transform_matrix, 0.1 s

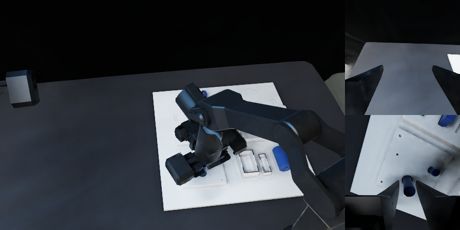R 258 -147 37, 9 4 -100, 38 -93 0, 29. L 352 254 274, 76 1 -65, 2 -100 0, 86. Camera -117 -21 701, 64 -9 -76, -15 -99 -1
right matrix: 0.922 0.378 0.086 0.258 0.376 -0.926 0.038 -0.147 0.094 -0.002 -0.996 0.037; gripper: 0.029
left matrix: 0.646 0.018 0.764 0.352 0.012 -1.000 0.013 0.254 0.764 0.001 -0.646 0.274; gripper: 0.086

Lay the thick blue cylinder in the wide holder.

right matrix: 0.922 0.378 0.079 0.258 0.376 -0.926 0.039 -0.147 0.087 -0.006 -0.996 0.047; gripper: 0.026
left matrix: 0.644 0.019 0.765 0.352 0.013 -1.000 0.014 0.254 0.765 0.001 -0.644 0.274
